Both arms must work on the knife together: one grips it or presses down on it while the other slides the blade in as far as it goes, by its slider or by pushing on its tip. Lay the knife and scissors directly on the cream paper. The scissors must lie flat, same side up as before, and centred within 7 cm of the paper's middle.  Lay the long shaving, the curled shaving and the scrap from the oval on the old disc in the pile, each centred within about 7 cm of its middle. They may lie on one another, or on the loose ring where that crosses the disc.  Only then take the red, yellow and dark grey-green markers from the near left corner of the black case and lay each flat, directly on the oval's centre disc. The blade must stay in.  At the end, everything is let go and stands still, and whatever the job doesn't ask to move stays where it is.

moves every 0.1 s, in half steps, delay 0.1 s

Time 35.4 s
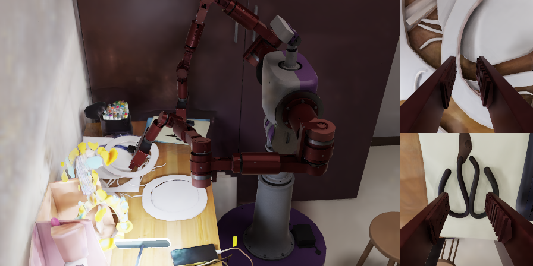C535 R485815702500600499510501600040e513652716 L430813630452587511515496599021e504728541

hold
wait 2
L507506489498494498500e500508496
L524514458498476496500e503528484
L539520427497458494500e505550470
L543520408494450495500e509560467
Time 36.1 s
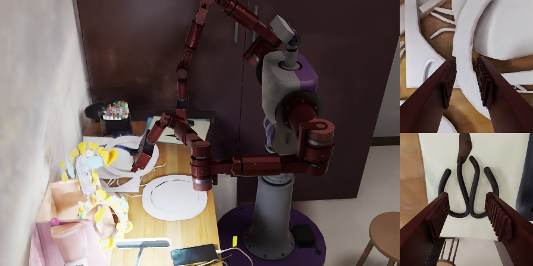C535 R485815702500600499510501600040e513652716 L433814624453588503501497600021e504731539

L538512415496452500500e511556469
L524506440498468502500e508538479
L510504477500488500500e505516490
hold
hold
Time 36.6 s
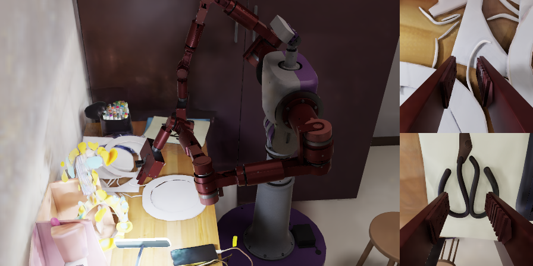C535 R485815702500600499510501600040e513652716 L440817609454588488473499596021e506742533

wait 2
L500512502500508500500
L500522502498516500500
L500526498498510500500
L500528500
L500520500
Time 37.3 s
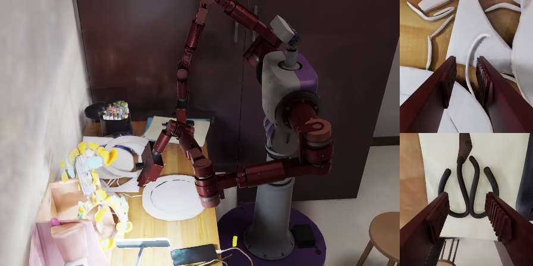C535 R485815702500600499510501600040e513652716 L440821609454588490479500598021e506743532

L500512500
L500506500500500500479
L500502500500500500479
hold
hold
